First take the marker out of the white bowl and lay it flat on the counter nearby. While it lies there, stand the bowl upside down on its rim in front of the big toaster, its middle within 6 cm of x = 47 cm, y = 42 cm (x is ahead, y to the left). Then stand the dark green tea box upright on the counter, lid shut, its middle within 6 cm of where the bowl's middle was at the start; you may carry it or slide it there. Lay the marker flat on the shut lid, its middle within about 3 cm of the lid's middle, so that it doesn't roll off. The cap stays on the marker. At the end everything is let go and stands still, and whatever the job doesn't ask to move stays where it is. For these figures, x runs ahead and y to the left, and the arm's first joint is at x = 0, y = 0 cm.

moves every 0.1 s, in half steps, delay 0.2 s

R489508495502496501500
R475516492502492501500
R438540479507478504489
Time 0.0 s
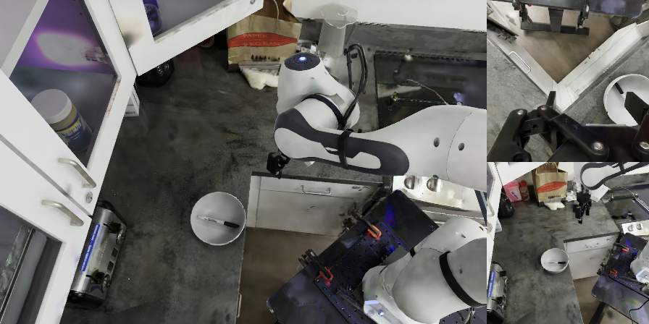C563 R534725352504598481426490433087e608617283

R406562466509468505489
R376584454512458507481
R359598447512452507490
R352604447514448508481
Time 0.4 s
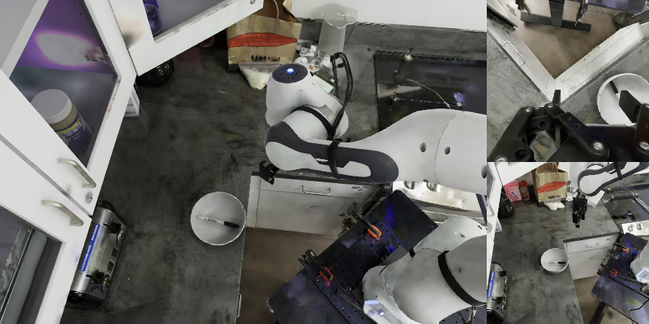C563 R526730349504599485433491426076e605617285

R350606450515446507490
R348606456515444507481
R345604462515446507490
R370610475511456505488
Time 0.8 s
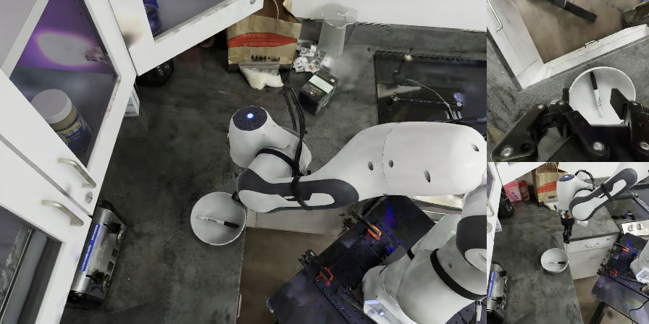C563 R505745339502600493454495411057e592619292

R396618486507466504500
R432602500503480502500
R457584509502488501500
R474548512502494501500
